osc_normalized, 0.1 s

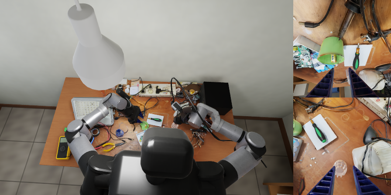R 389 -146 136, 31 32 -89, 71 -70 0, 35. L 371 85 90, -8 -47 -88, 98 -22 3, 30. Camera -20 29 1246, 44 3 -90, 6 -100 0

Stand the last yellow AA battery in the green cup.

[0.000, 0.000, 0.000, 0.000, 0.000, 0.000, 0.30, 0.034, 0.027, 0.006, 0.057, -0.066, -0.076, 0.42]
